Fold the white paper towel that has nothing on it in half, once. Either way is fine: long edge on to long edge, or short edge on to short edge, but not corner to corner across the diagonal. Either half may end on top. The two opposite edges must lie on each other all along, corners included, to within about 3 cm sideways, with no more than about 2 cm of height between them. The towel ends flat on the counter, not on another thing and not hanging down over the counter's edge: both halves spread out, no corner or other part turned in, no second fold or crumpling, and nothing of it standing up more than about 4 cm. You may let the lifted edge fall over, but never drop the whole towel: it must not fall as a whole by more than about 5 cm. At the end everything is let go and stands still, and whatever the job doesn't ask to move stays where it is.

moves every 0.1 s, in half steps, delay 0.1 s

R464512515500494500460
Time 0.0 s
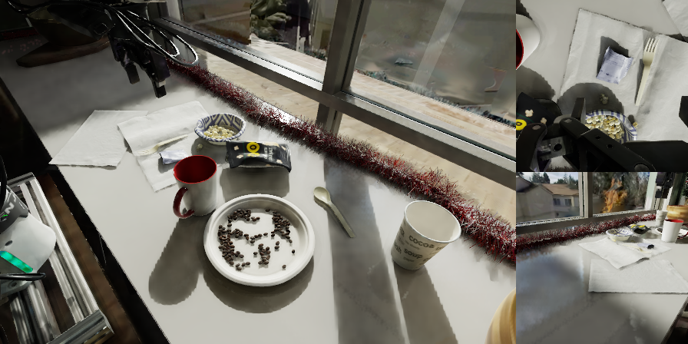C542 R441571391501600504422498563087e362463306

R429524531500490500460
R387540548498482500460
R359550558500480500461
R345558563500478498471
R341562563502476498481
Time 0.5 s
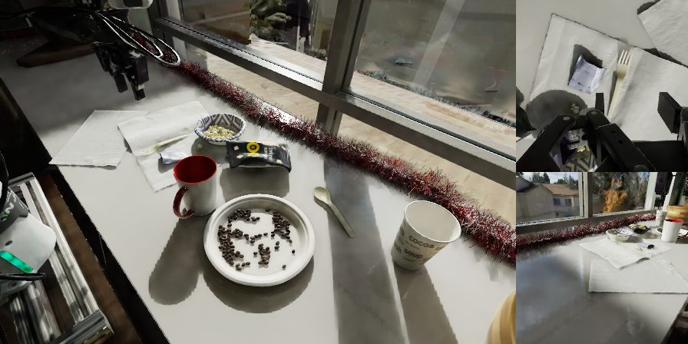C542 R422577399500600502415499553045e363463306

R341566563502474498490
R345572563502472498500
R347578565500470498500
R349584565500468500500
R351592565498464502500
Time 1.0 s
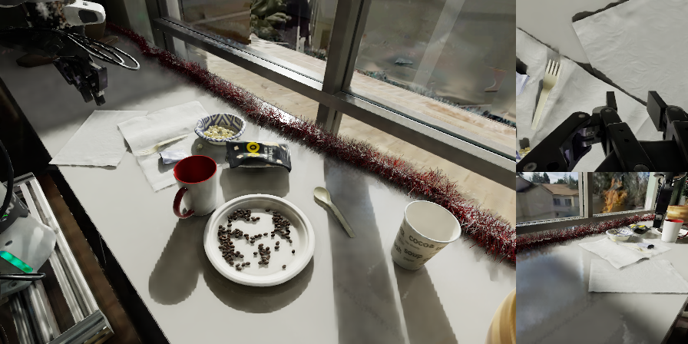C542 R393589411502600502406501534035e367462312

R353598565496460504500
R365608564494454504500
R377616562494448504500
R409614550496462504500
R435610537496480506500
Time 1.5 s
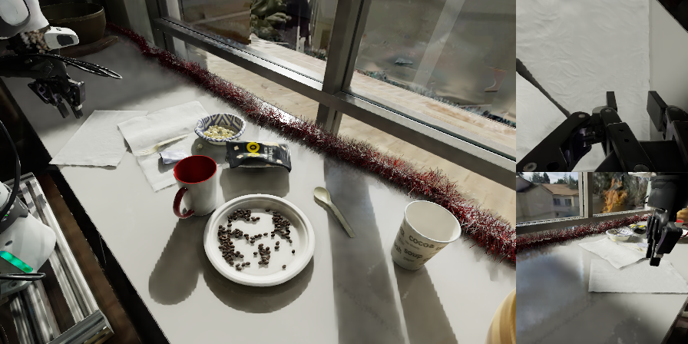C542 R370606420503600501400503504035e374460333

R462578525498494506500
R482546518
R494518516
R500502514
R502496510
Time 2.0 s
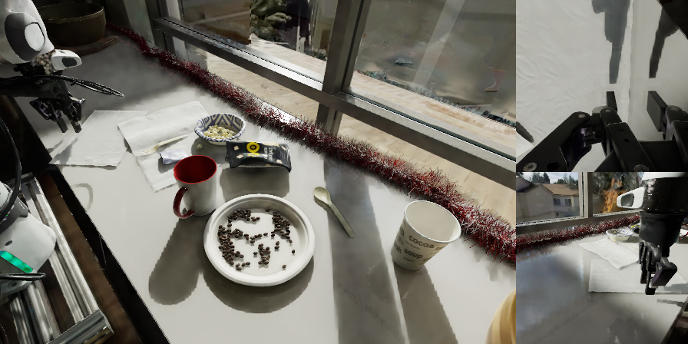C542 R365616422500600499400500500035e381462350

R504496504
hold
hold
hold
hold
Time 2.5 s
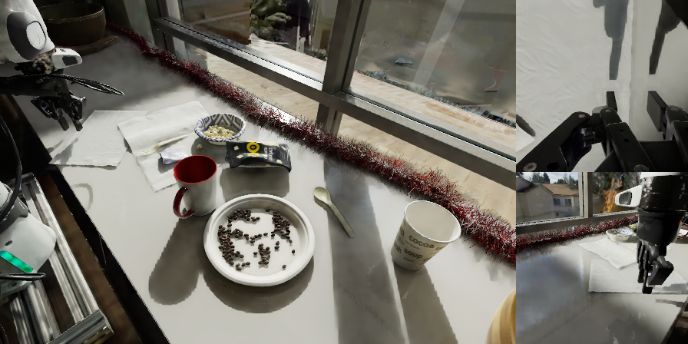C542 R365616423500600500400500501035e381462350

hold
R502498496
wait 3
R502508498
R502516500
R502522500
R500526500
R500526502
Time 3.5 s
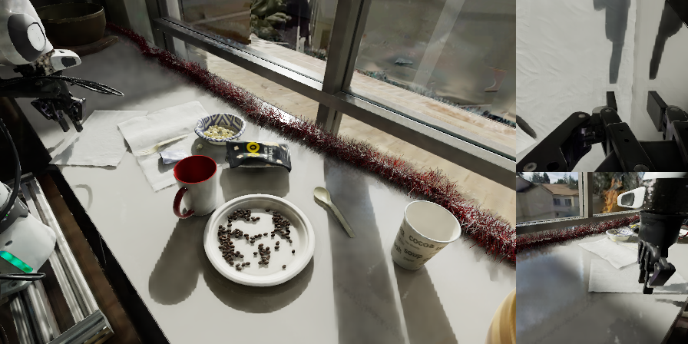C542 R365617422502600501400502500035e381463351

R500526504
R498522504498500502464
R498518506498500502464
R498514506498500502467
R498512506498500502477
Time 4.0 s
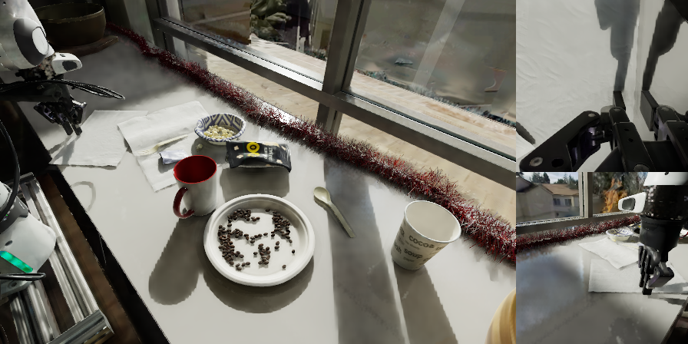C542 R366619422502600501400502500010e382463353

R498512506498500502487
R498512506498500502491
R496510506498500502491
R494508506498500502491
R492506506
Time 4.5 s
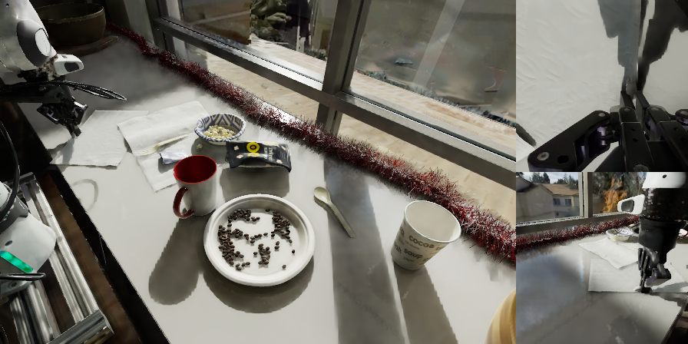C542 R366620423501600501400501500008e383464354

R494506502
R496506498
R496506496
R498506494
R498506494
R498506494
R498506494
R498506494
R498506494
R498506494
R498506494
R488486500
R480466508
R442434519496500504491
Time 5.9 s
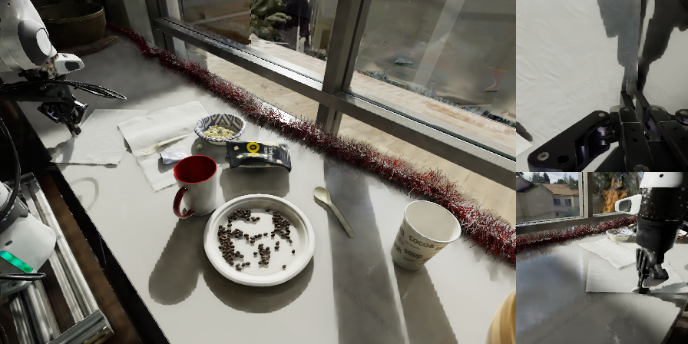C542 R364619425500600501400500502008e381463353

R410406528496498508491
R395384534498496516491
R393372534500494524491
R426384527501494532491
R458398521501494540491
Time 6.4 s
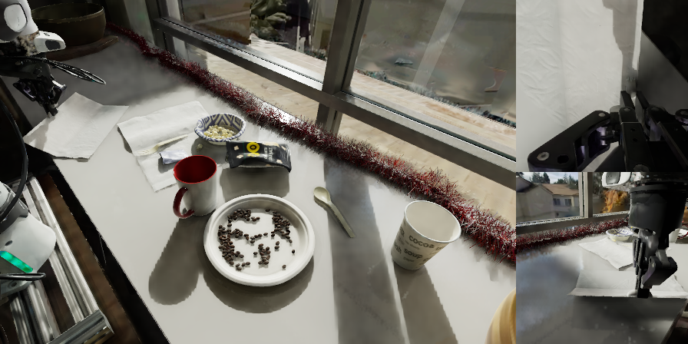C542 R345602433485599500401485503008e378462347

R506430512501494548491
R542454505501494554491
R570482499503494560491
R580498495505494564491
R578516497505494566491
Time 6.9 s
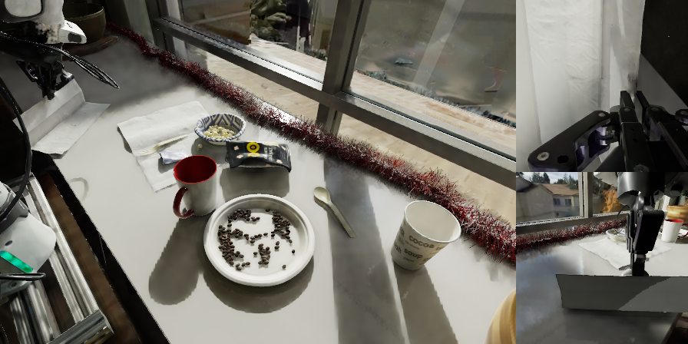C542 R356597434453588500412453504008e382462347

R570530501505494566491
R558540507507494560491
R548542515507496556491
R542538519509496544491
R538528521509496534491
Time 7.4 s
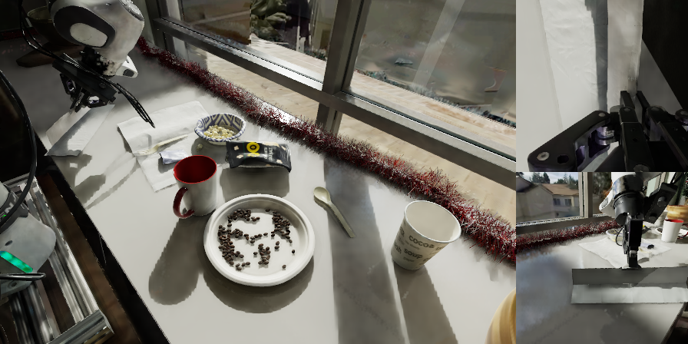C542 R371607431429571499429429504008e394467358

R536518523510498522491
R536508521510496516491
R536500515508496510491
R538494511508496508491
R540492509508496508491
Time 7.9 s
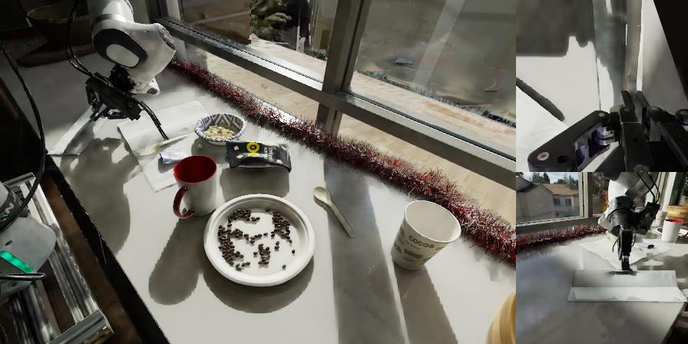C542 R379612433426567500433426505008e402472366

R540492507508494508491
R536492505508494508491
R530492505508494508491
R518490506508496508491
R510488506508496508491
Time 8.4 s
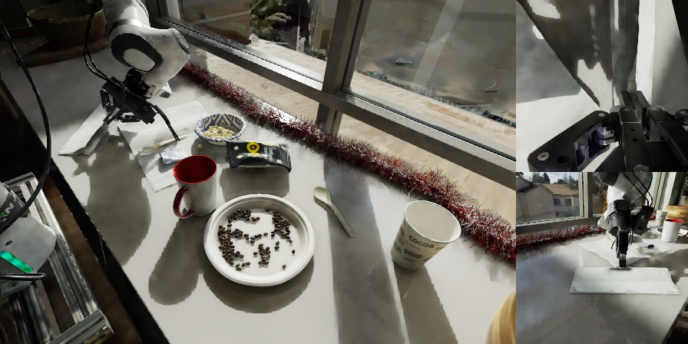C542 R387615433426567500433426505008e406475368

R500484506508494508491
R496480506508494508491
R494476506508494508491
R494476506508496506491
R494476504508496506491
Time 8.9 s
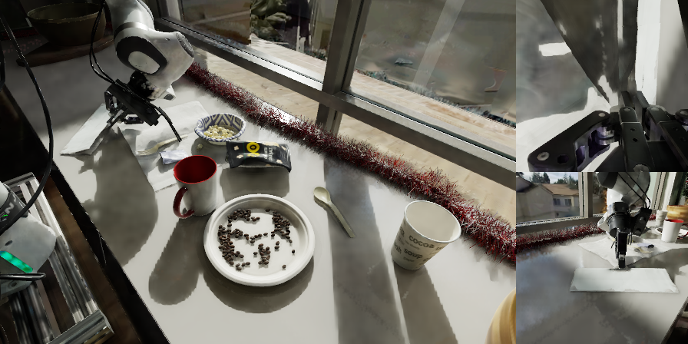C542 R388616433425567499434425504008e407476369

R494476504508496506491
R494476504508496506491
R496480504506498504491
R494486502
R494490502
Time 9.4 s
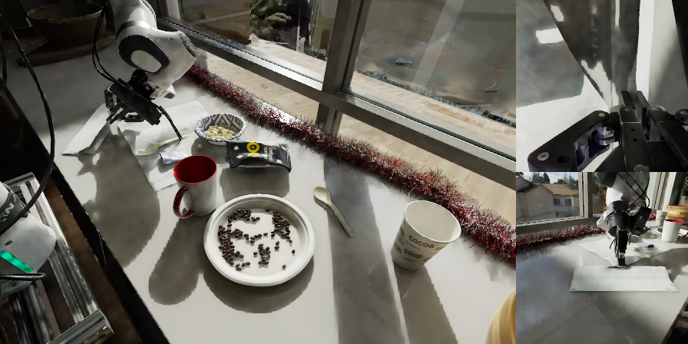C542 R388614434424565500435424500008e408476368

R494492500
R496494498
R496496498
R498498496
R498500496
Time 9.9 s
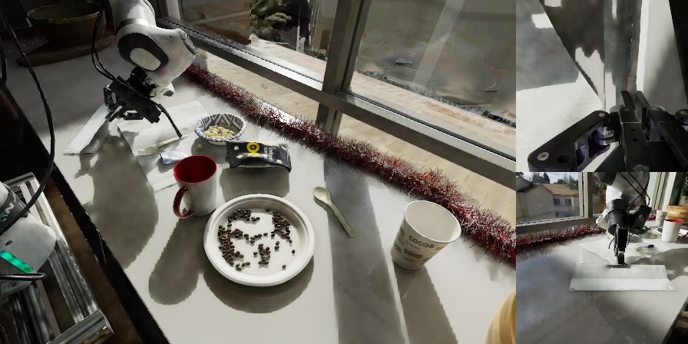C542 R387612434424564500436424500008e407475368

hold
hold
hold
R502500500500500500521
R502498500500500500521
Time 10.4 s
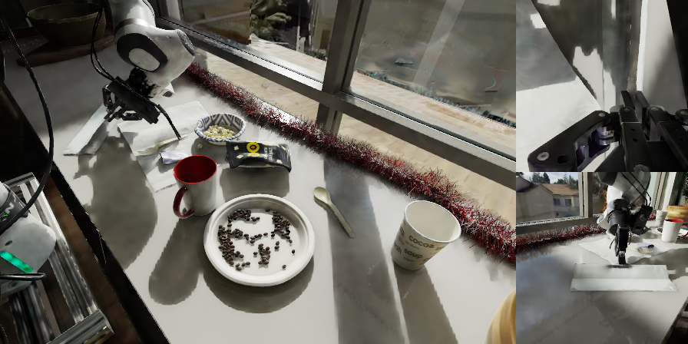C542 R387612434423564500436423500009e407475367

R510490500500500500526
R518480500500500500517
R530454499500500500523
R540430499498498500515
R544402497498498500540
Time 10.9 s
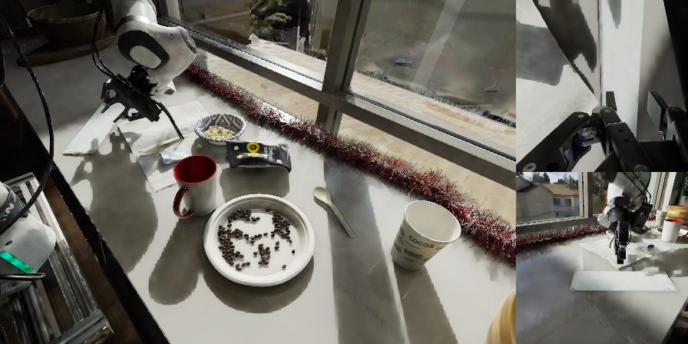C542 R390606434423563502437423499048e406472363

R546382497496498498540
R538382495496498496538
R528390494494498496532
R518428492494498496523
R512464492492498496514
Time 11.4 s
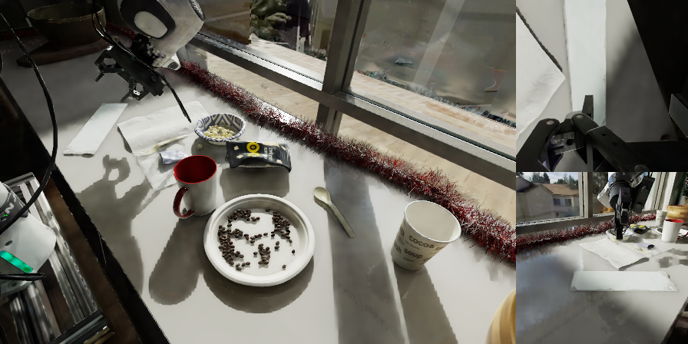C542 R395586435423564503436423498086e402467355

R510492492492498498505
R508506492492498498500
R508510492492498498500
R508510492492498498500
R506508496494498500500
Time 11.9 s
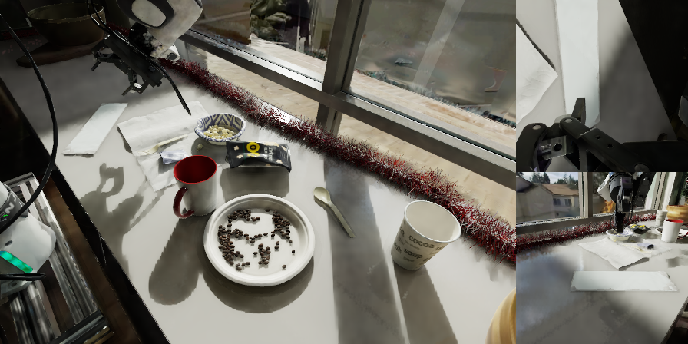C542 R395585434424564502436424499088e400466353

R504506500
R502506504
R502504506
R500502508
R500500508
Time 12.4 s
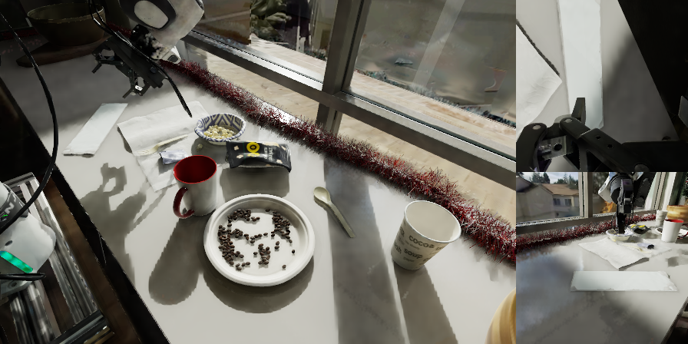C542 R396586433423564501436423500088e401466354

R500498504
hold
hold
hold
hold
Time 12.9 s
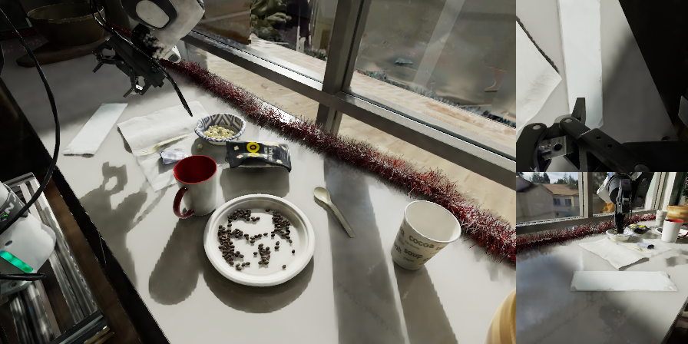C542 R396586434423564500436423500088e401466354

hold
hold
hold
hold
hold
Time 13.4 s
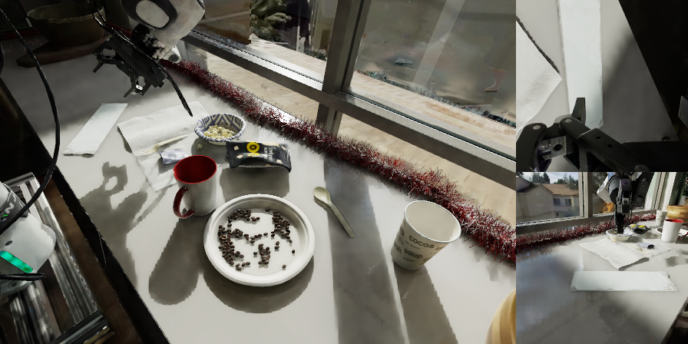C542 R396586434423564500436423500088e401466354

hold
hold
hold
hold
hold
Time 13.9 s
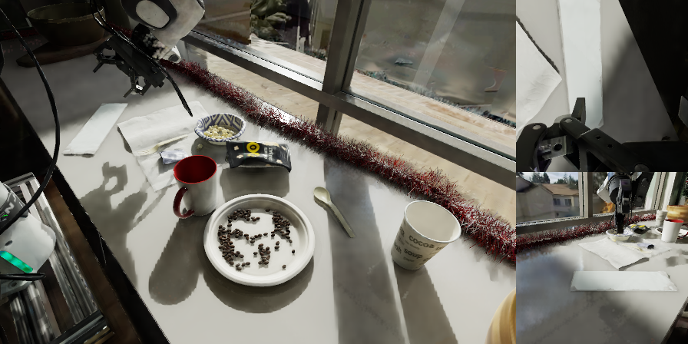C542 R396586434423564500436423500088e401466354

done
